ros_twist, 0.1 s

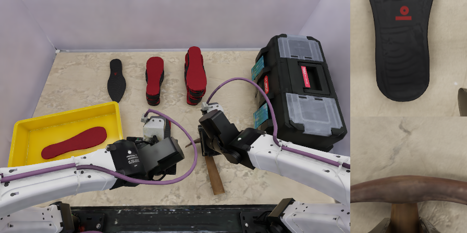R 242 -119 45, 50 18 -85, 22 -97 -8, 22. L 180 56 84, 55 -5 -83, -7 -100 1, 89. Camera 0 -7 694, 49 -1 -87, -1 -100 0

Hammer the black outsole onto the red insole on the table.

right_twist: {linear: {x: 0.002, y: 0.000, z: -0.027}, angular: {x: 0.00, y: 0.00, z: 0.00}}
right_gripper: {position: 0.000}
left_twist: {linear: {x: 0.000, y: 0.000, z: 0.000}, angular: {x: -0.02, y: 0.00, z: -0.01}}
left_gripper: {position: 0.090}
